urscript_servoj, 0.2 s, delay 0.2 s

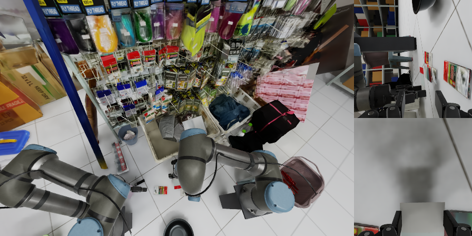R joints -16 -162 -121 14 94 75, 229 -17 54, -4 2 -100, -2 -100 -2, 59. L joints -29 -181 -128 -41 70 267, 169 230 114, -17 -97 -17, 3 17 -98, 44. Camera 49 112 1250, 53 -16 -84, -16 -98 8
servoj([-0.2849, -2.8280, -2.1155, 0.2422, 1.6422, 1.3008]) # right
rq_move(84) # right
servoj([-0.5049, -3.1642, -2.2351, -0.7121, 1.2213, 4.6533]) # left
rq_move(127) # left

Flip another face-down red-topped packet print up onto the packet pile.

servoj([-0.2126, -2.7953, -2.0629, 0.1973, 1.6184, 1.0202]) # right
rq_move(113) # right
rq_move(128) # left
